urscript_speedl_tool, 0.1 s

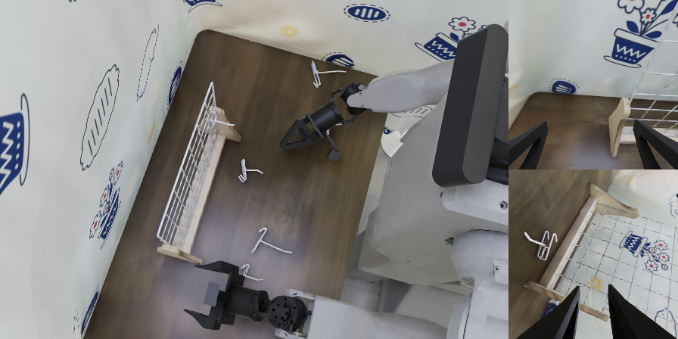R 73 1287 401, -83 25 -50, -6 -93 -36, 30. L -127 1153 41, -90 38 23, 24 -2 97, 89. Camera 1431, 0 97 25, 100 0 0

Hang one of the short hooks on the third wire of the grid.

speedl(in_tool([0.008, -0.035, 0.073, 0.86, 0.27, -0.61]), a=5) # right
rq_move(169) # right
speedl(in_tool([0.000, 0.000, 0.000, 0.00, 0.00, 0.00]), a=5) # left
rq_move(3) # left
